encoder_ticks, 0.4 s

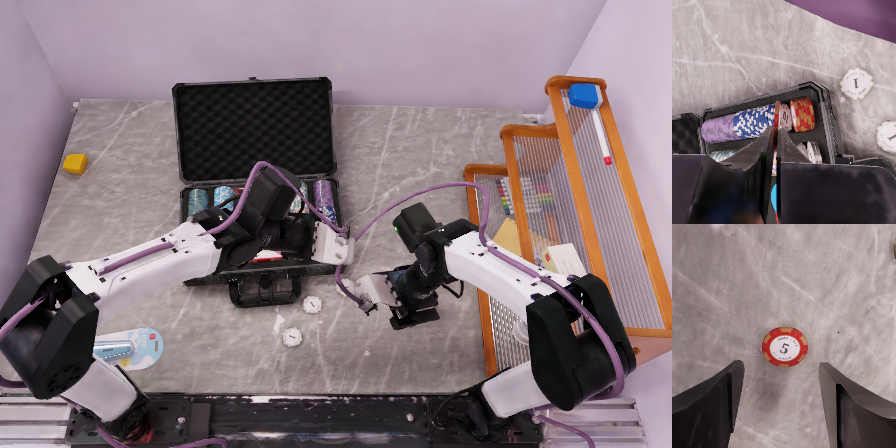R joints 27 85 48 -51 -22 -84, 196 -174 46, -12 34 -93, 93 36 1, 54. L joints -45 89 61 -12 22 56, 284 -24 157, 24 -77 -59, -86 10 -49, 3. Camera -166 1 953, 52 -5 -86, -1 -100 5
2351,3009,2594,1466,1802,1088,54,1541,3065,2745,1907,2302,2681,3

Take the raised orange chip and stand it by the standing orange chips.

2350,3013,2592,1469,1804,1087,54,1538,3145,2839,1837,2243,2516,0
